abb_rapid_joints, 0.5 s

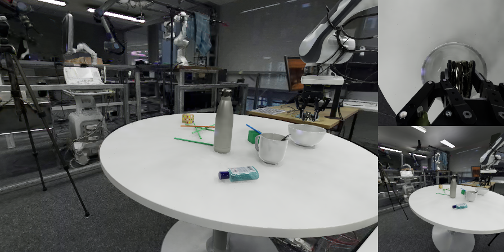R joints -30 18 2 -118 2 133 26, 505 -268 132, -5 5 -100, 82 57 -2, 43. Camera 84 629 307, 81 -52 -26, -54 -84 3
MoveAbsJ [-30.4,18.5,2.3,-118.4,1.6,132.9,26.3], vmax, fine, tool0;
g_MoveTo 43.2;

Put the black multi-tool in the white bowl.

MoveAbsJ [-30.3,20.8,1.8,-115.9,0.4,131.4,25.9], vmax, fine, tool0;
g_MoveTo 2.6;
